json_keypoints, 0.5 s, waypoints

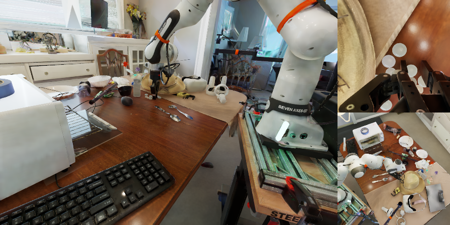R 604 -255 13, 0 0 -100, -12 99 0, 26. Camera 248 651 356, 25 -87 -42, -95 -31 8
{"arm": {"points": [603.3, -254.7, 132.5, 606.3, -277.8, 12.6, 600.8, -232.1, 12.5]}}

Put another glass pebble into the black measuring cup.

{"arm": {"points": [606.8, -245.6, 157.8, 608.3, -256.6, 37.9, 605.4, -236.9, 37.7]}}
